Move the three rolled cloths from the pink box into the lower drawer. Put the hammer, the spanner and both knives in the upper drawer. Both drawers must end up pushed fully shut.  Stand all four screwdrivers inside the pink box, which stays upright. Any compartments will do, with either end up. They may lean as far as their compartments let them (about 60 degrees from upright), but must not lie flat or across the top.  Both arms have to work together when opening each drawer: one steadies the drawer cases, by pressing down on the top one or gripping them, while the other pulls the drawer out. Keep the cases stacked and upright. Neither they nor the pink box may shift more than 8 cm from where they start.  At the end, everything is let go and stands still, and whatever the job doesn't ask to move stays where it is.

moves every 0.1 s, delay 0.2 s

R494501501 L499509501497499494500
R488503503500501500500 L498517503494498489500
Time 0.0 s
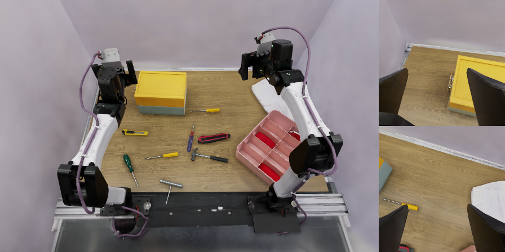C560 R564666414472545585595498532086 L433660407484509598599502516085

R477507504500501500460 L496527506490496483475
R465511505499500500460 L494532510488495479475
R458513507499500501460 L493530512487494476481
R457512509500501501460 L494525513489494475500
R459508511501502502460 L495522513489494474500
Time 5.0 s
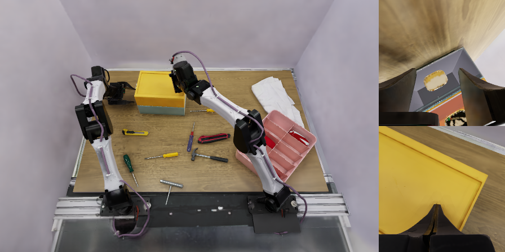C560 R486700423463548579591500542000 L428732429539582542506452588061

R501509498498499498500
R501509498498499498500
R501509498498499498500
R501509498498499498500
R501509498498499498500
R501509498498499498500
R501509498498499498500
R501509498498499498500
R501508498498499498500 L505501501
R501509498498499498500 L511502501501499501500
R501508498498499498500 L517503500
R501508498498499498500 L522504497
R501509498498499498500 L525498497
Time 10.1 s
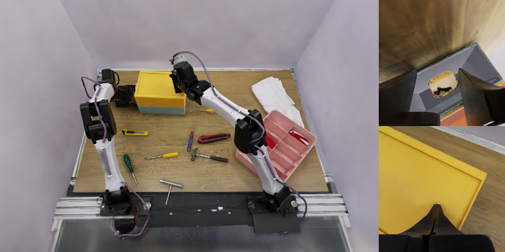C560 R486700423463548579591501542000 L437735427537583541507454588060

R499508501 L500498502
R499508501 L500499501
R499508501
R499508501 L504498503
R499508501 L509497504
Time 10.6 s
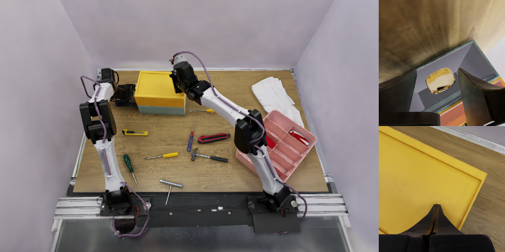C560 R486700423463548579591501542000 L437734427537583542507453588060

R499508501 L508497504
R499508501 L507497503
R499508501 L507497504
R499507501 L507497503
R499508501 L507497503501500500460
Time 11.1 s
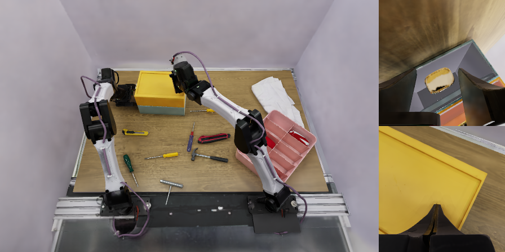C560 R486700423463548579591501542000 L438734427538583542506453588060

R499508501 L507497503501500500460
R499507501 L507497503501501500460
R499507501 L507498501500501500462
R499507501 L506498500500501500462
R499507501 L506498501500501500462
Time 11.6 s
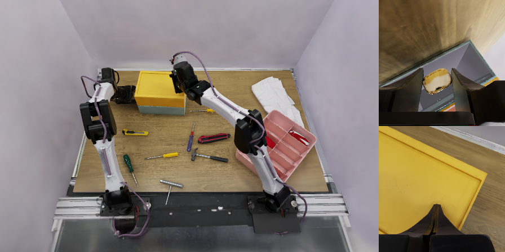C560 R486700423463548579591500542000 L438734428537583543506452588039

R499507501 L501499499499502499490
R499507501 L495499497499503499490
R499507500 L483499497498503498490
R498507500 L471501497498503498490
R498508500 L457502499498502497490
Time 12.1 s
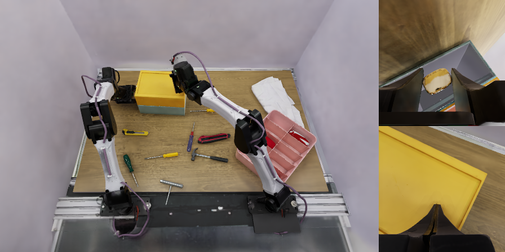C560 R487700423463548580591500542000 L438733428536583543507452587039

R497508500 L446503498499501497490
R497508500 L441504497499500496490
R497508500 L443505497499499496490
R497508500 L454505497499499496490
R497508500 L463505497500499496490
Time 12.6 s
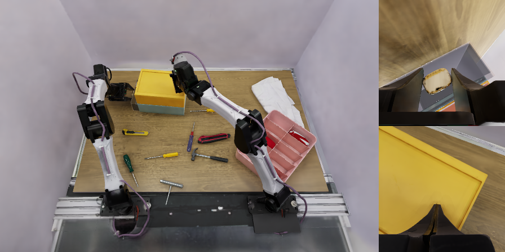C560 R487700423464548580591500541000 L427732431536584542510452587039

R497508500 L474506496500499496490
R497508500 L480506495500499496490
R498508500 L482506495500499496522
R498508500 L483506495500499496522
R498508500 L483506495500499496521
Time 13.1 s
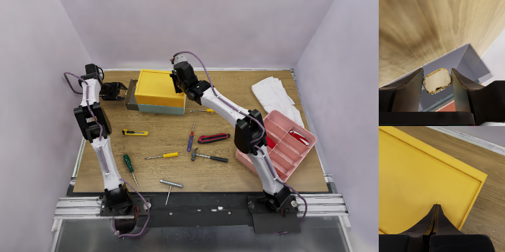C560 R487700423464548580591500541000 L421732431535584542509452587039

R498507500 L481509495499499497500
R498507500 L482513494497498499500
R499507501 L487515494497499500500
R499507500 L496518494496500500500
R499507501 L496513494496501500500
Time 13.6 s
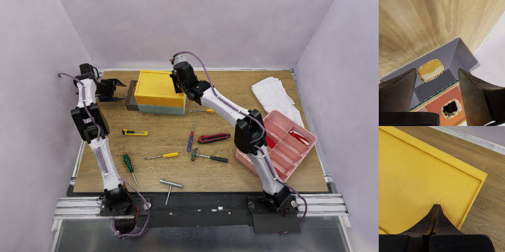C560 R487700423463548580591500542000 L416728432538580546506449586060

R499507501 L493507494496502500500
R499507500 L488496494500504503500
R499507501 L484484496504506506500
R499507501 L488475494508510510500
R499507501 L494469496511514513500
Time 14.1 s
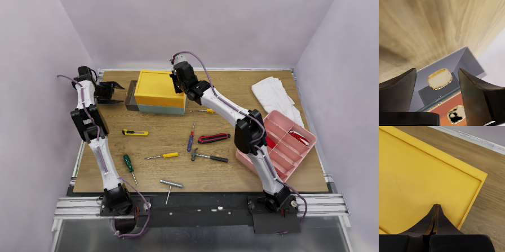C560 R487700423463548580591500542000 L414732430539582542508451587060

R499507501 L504467496513517516460
R499507501 L508460497515518518460
R499507501 L513452498517519520460
R499507501 L514447503520520521478
R499507501 L515448505521520522482
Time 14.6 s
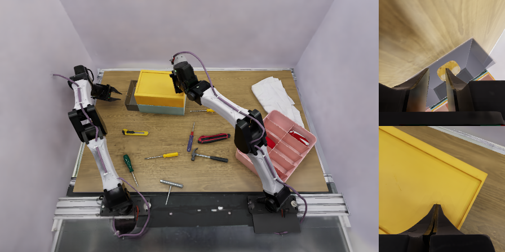C560 R487700423463548580591500542000 L412729427538582542526447580020

R499507501 L514452504520519522495
R499507501 L514457504520518522500
R499507501 L514457506520518523500
R499507501 L517464509521519523500
R499507501 L520470512522519524500
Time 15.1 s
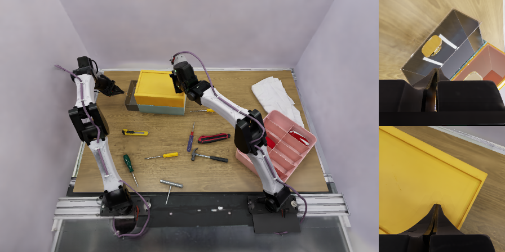C560 R487700423463548580591500542000 L419718426534581548554442560000

R499507501 L523484511521519523500
R499507501 L523492511520519522500
R499507501 L517500511518516520500
R499507501 L510504511517514517500
R499507501 L502504510515508513500
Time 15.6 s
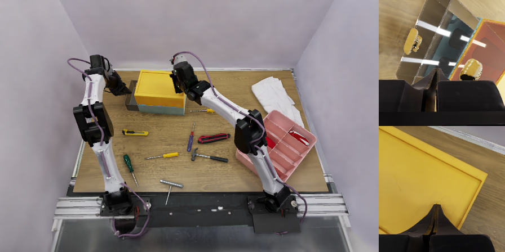C560 R487700423463548580591500542000 L429719425532580551577447535000

R499507501 L497503510513504510500
R499507501 L496496510511502507500
R499507501 L497491511511501506500
R499507501 L492486510509500505500
R499507501 L487485508508500505500
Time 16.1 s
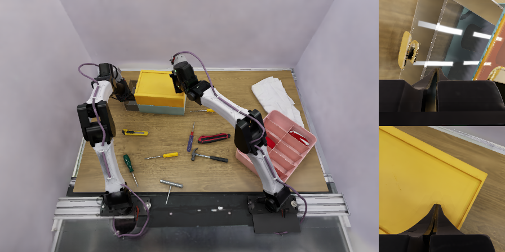C560 R487700423463548580591500542000 L432730424531580551584452524000

R499507501 L482483507507500504500
R499507501 L478483507506500504500
R499507501 L468483508506499503500
R499507501 L460484508505499503500
R499507501 L456488508504499502500
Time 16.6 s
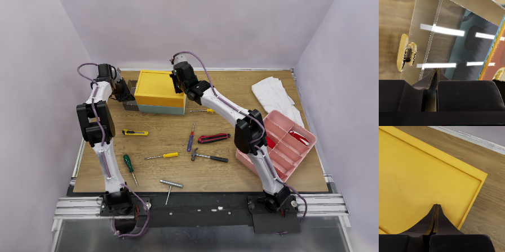C560 R487700423463548580591500542000 L429729425531579553586453520000

R499507501 L456496505
R499507501 L457501503
R499507501 L458501503500499501500
R499507501 L462501503
R499507501 L466500502
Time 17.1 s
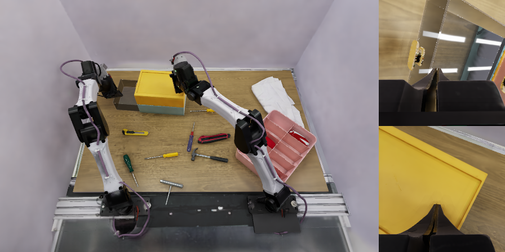C560 R487700423463548580591500542000 L413726428529577557586453519000

R499507501 L474500501500499502500
R499507500 L480499501
R499507501 L489499500
R499507501 L493498501
R499501500500499500500 L497494498
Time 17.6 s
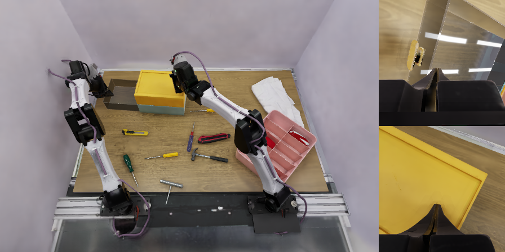C560 R487700423463548580591500542000 L402726429529577558586453520000

R499495500501499501500 L499488497
R500487499502500502500 L500480496
R500478499503500503500 L501471494
R501470498505500504500 L502463494
R501461497506499505500 L502454494504499502500
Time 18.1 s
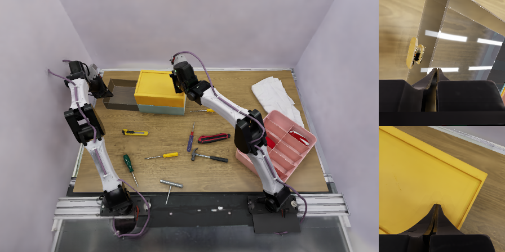C560 R487700423463548580591500542000 L402727428529578556586453521000

R501457497506499505500 L501449497506499503500
R500453498507499506500 L501446499507499503500
R499453499508499506500 L500450501507499504500
R499453500508499507500 L499458502507499503500
R498453501508499507500 L499465501506499503500
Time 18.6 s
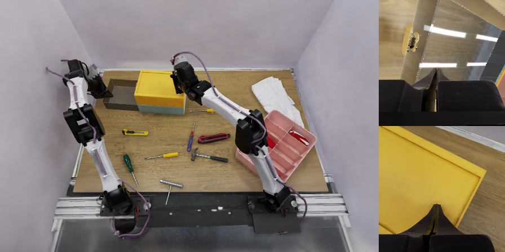C560 R487700422464549579591500542000 L404723425530579553585452522000

R497454501509499507500 L498469501506499503500
R497454502509500507500 L499469502506499503500
R497453503509500507500 L499469502506499503500
R496455503509499507500 L499471502506499503500
R495455505510499508500 L498478502504499502500
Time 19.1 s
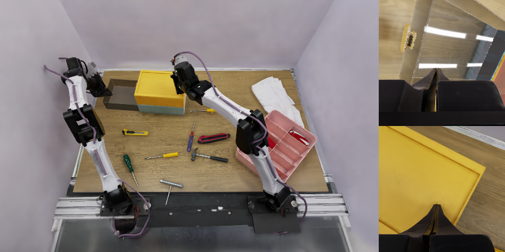C560 R488700421464551578591499542000 L404720425530579554585453522000

R494456506510500508500 L498489501
R494458507510500508500 L498502501
R494466508509500508500 L500509500
R493474508508500506500 L500509500
R494483508506500505500 L500509500
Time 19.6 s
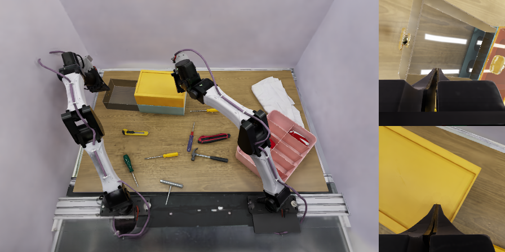C560 R489695420463549579591500542000 L403711426528576559587454519000

R496491506504500503500 L499509500
R497497504 L499508501
R499503501 L499508501
R500505500 L499508501
R500506500 L500508500
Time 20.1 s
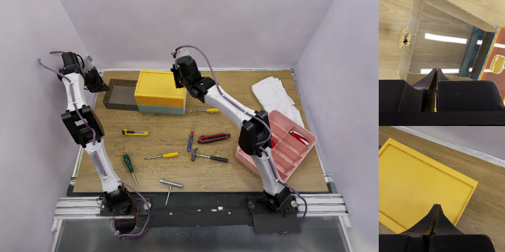C560 R487688422460541582590502543000 L403711426528576559586454519000

R501507500 L500507500
R501506500 L500504500
R501506499
R501506500
R500506499
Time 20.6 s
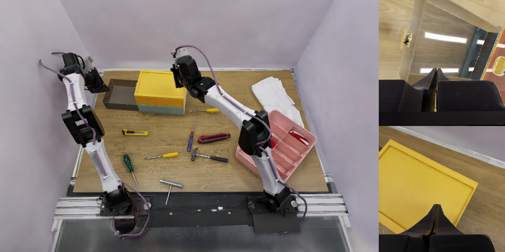C560 R487688422460541582590502543000 L403712426528577558586454520000

R500506499
R503501497497500498500 L502497494499500501500
R505496495497499497500 L504494487497500502500
R516495489495497496529 L507488477494499503540
R526495483493496495529 L510478468493498504540
R537498477491495494525 L513466461493498506540
R545495474491495494500 L517457458495499507515
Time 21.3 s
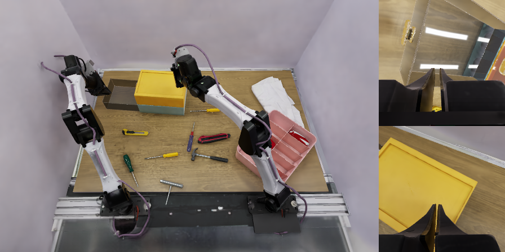C560 R488688420460543581590502544015 L403716423527580553586455524022

R550495476492496494500 L519460456495499507511
R550499477492496494500 L520471454494499507505
R548506475491496493500 L519483452492498506500
R546511474490495493500 L519490452491498506500
R545513473490495493500 L518493453491498506500
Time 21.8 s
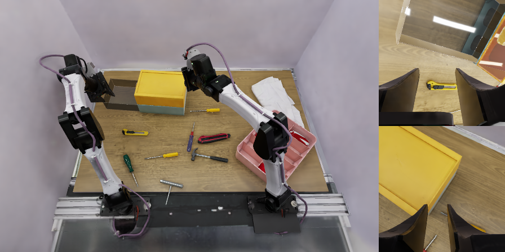C560 R502685412459553575588500548028 L408708408521586546588463530052

R546513473490495493500 L518493453492498506500
R546512472490495493500 L518494453493498506500
R546512472490494493500 L518496452493498506500
R545513471490494493500 L517497453493498506500
R545514471489494493500 L517498454493498505500
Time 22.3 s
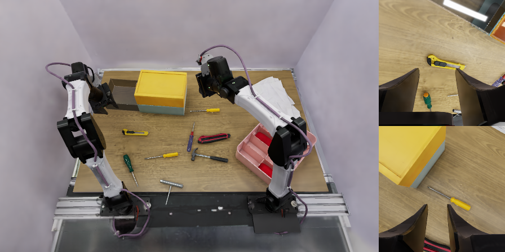C560 R518688403460562568585498552028 L414709391515593534589472536052

R544515472489495493500 L516500455493498505500
R543515472489496494500 L516501454492498505500
R536515475490496495500 L516501453492498506500
R530514476491496495500 L517502452491498506500
R525514478492495496500 L516503450491497505500
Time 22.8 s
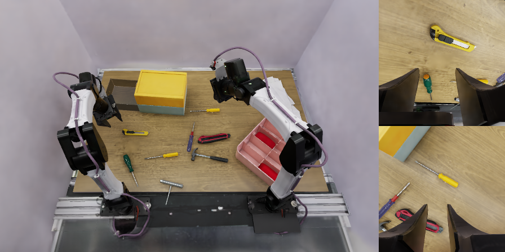C560 R533690396462570561583497556028 L420712375510596524589480540052

R525515477491495496500 L516504450491497505500
R532517474490495495500 L515506450491497505500
R538517472489495494500 L516507451491497505500
R542518469489495494500 L515509452491498505500
R543518467488495494500 L515511453491498505500
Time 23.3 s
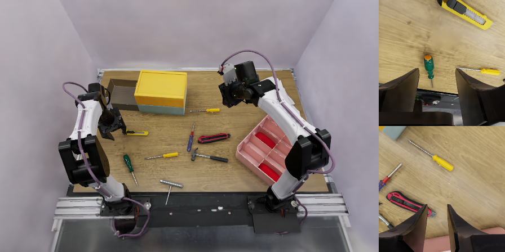C560 R542692390463575555580496560028 L426714360505599515589489543052

R543519466488494494500 L512513458492498504500
R542520465487494494500 L511515463493499504500
R541521465487493494500 L506514472494499503500
R541521464487493494500 L504514480495499503500
R540522464487493494500 L501508488497499503500
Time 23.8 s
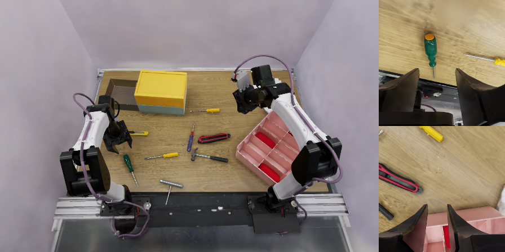C560 R558696383467582547578495563028 L431720346502600505589496545052

R540521463487493495500 L501504492
R539522464487494495500 L500502494
R538522465487494496500 L500502494
R525518471488495498500 L500502494
R522518472489496498500 L500502494
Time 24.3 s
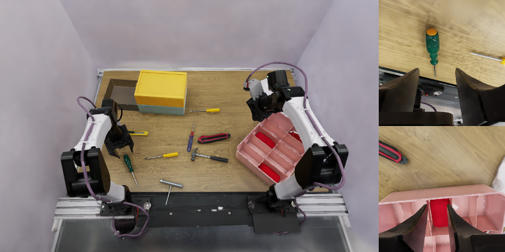C560 R574701375472588539574494567028 L432722343500600502589499546052

R518517473489496499500 L500501494
R519519473489497499500 L500499497
R519518474489498500500 L500498498
R514517476490498500500
R510516477491498501500
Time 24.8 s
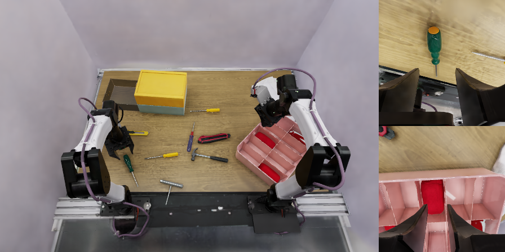C560 R584705370476591533572494569028 L432722342499600501589501546052

R507515479491499501500
R506514480492499501500
R504513482492500502500
R503515482492500502500
R502516483492500502500
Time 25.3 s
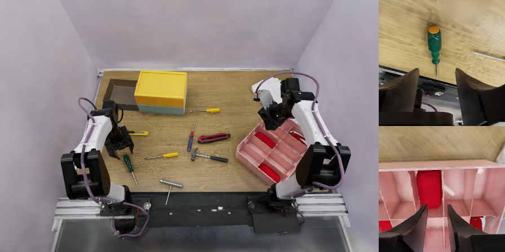C560 R587708368477593529570495571028 L432722342498600502589500546052

R501514484493500502500
R501511487494501502500
R501508489495501502500
R501507490495501502500
R501507490495501502500
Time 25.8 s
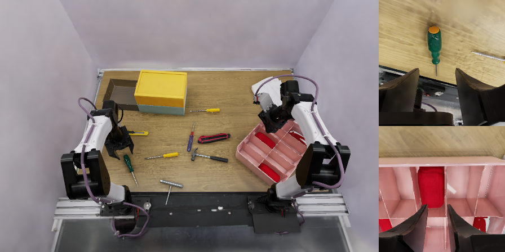C560 R588711366477594526570497572028 L432722342498600502589500546052

R501507490495501502500
R500507490495501502500
R498506491495501502500
R497504493496500502500
R498502495497500501500
R499502496
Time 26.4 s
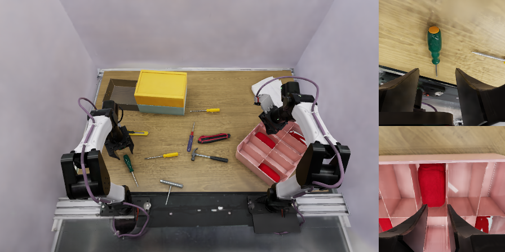C560 R589712364477594525570499571028 L432722342498600502589500546052

R499502498
hold
hold
hold
R499506501501499500500 L498507504502501500500
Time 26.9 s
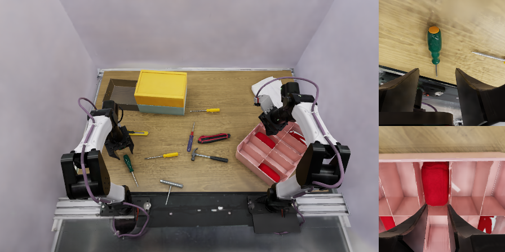C560 R588712363476594523570501571028 L432722342498600502589500546052

R497511501 L497514507503502500500
R497516502 L495524505
R497517506504498500500 L494529504
R498517509505499500500 L494530504501502500500
R498517510505499500500 L495527506
R499517512506499500500 L495523508
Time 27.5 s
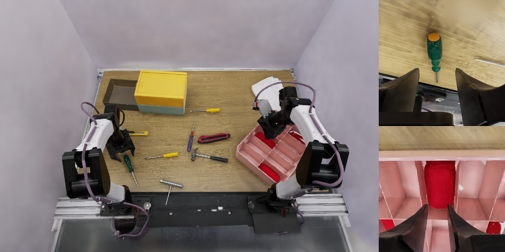C560 R588718360475595520570504571028 L432729340499600502589501545052

R499517513506499499500 L496520507
R499518512505499499500 L496518504501501500500
R499518512505499499500 L496516503
R499518512505499499500 L496511503
R499518511505499499500 L496507502
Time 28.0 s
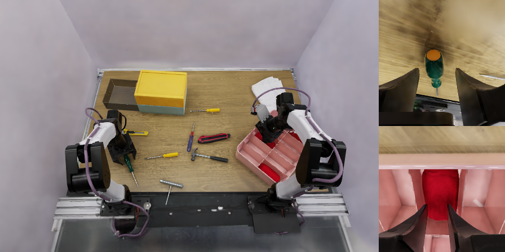C560 R588725360475595520570504571028 L432737340499600501589501545052

R499516510504499499495 L497503502500501500460
R499514509504499499495 L497503500499501500460
R499511508503499500500 L497500498498501500460
R499510507503499500500 L497497496497501499475
R499509507502499500475 L498490494497501499475
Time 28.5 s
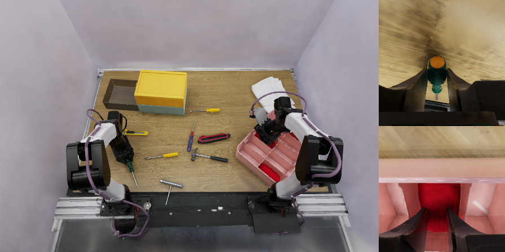C560 R588731360475595520570503571025 L432739341498600502589501545026

R498509507502499500475 L498482494496500499475
R498509505501499500483 L499469496497496500490
R498508505501499500484 L499457501499492500490
R497502500499499500485 L506451504502485501490
R497495495497499500485 L513450501503478501490
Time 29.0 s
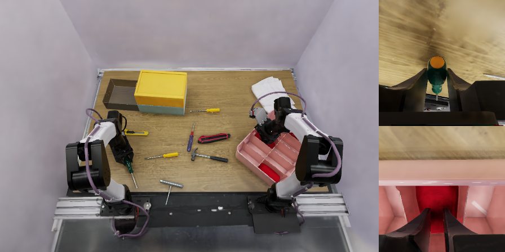C560 R588731361476595521570502571016 L432736339499600498589502546026

R497481494497499500490 L524457494501474500490
R497467493496499500490 L533464491500472500490
R498454497 L536471491500473499490
R498445501501500500490 L535476493500473500490
R498450500 L527480496501476500490
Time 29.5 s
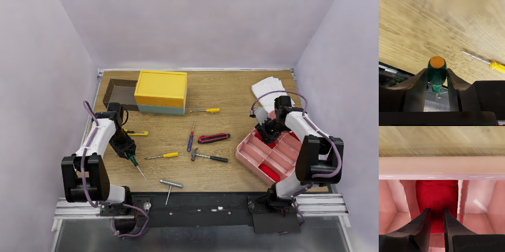C560 R588728360475595519570504571015 L439722340499600502577500564026

R497449501504502500490 L530484497502474500490
R496448504504505499490 L534486498502473500490
R484451508505507499490 L540491498502472500490
R472456509506508499490 L542495498502471500490
R462466506506508499490 L540502499502471500490
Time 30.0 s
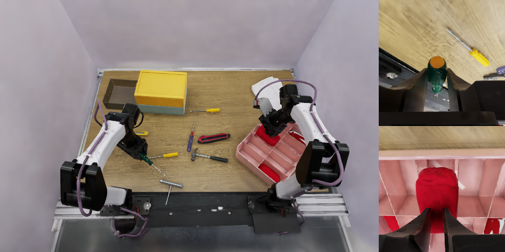C560 R587713361475595519571505570015 L453718337499600502559500581026

R460473506506510499490 L538508499501472500490
R461477508506511499490 L529517499500475500490
R461478511507513499490 L520524499499478501490
R459479514508513500490 L509525499499482502490
R458482516509513500490 L504520501499487502490
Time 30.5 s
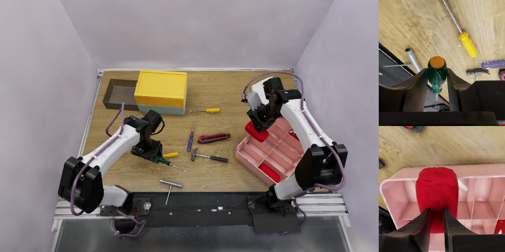C560 R572706362476595520574504567015 L468721334499600501537499593026

R457485519509513500490 L501512503500491501490
R457488521508513500490 L500506505501495501490
R456489522508513501490 L500503504501497501490
R455489522508513501490 L499502503
R455490521509513502490 L498502501
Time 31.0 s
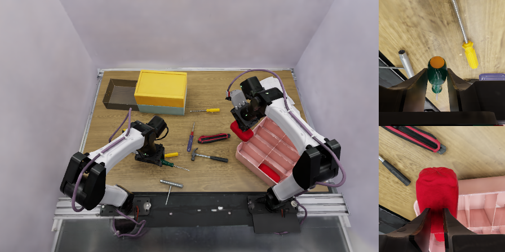C560 R555704362478595522579504562015 L470726334498600500526501597026

R454492521509513502490 L498502501
R454494520508513502490 L498501500
R453495520508513502490
R452495520508513502490
R452496519508513502490
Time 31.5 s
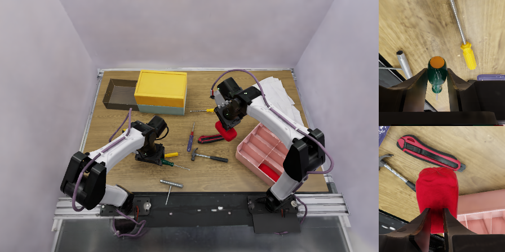C560 R538705363480595524584503555015 L470727334497600500524501597026

R452495518507513502490
R453496518507513501490
R454496516507512501490
R456498513506512500490
R457499511505512499490
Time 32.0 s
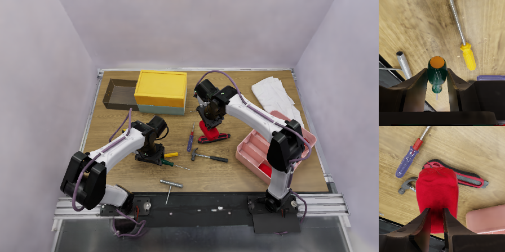C560 R521709366483595525588503547015 L470727334497600500524501597026

R457500511505511499490
R456501512505511499490
R458502511505510499490
R471498510505508499490
R476499509505508499490
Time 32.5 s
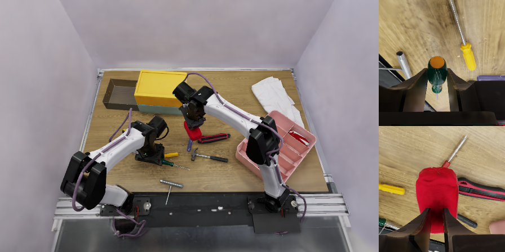C560 R503713368485595526592503540015 L470727334497600500524501597026

R480499508505508498490
R477498510506508499490
R482499507505506499490
R488501503504506498490
R491500504505506498490
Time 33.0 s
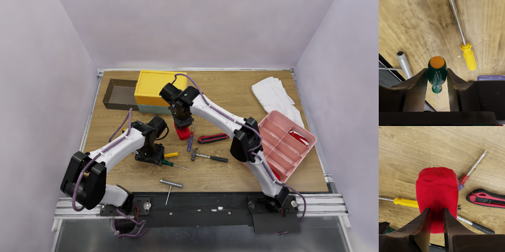C560 R492716371487595527594503534015 L470727334497600500524501597026

R490498507506506499490
R490499507506505499490
R491498506506504499490
R493499506506504499490
R495499506506503499490
